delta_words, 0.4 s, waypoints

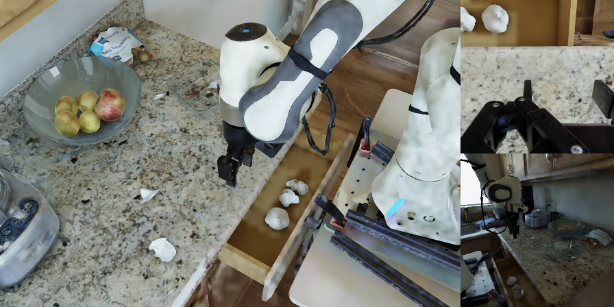R 20 830 562, -1 99 -14, -51 -12 -85, 66. Camera 946, 0 80 60, 100 0 0

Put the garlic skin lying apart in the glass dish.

R left 155 down 36 near 128 tipaway 8 cw 9 tipright 1 open 1
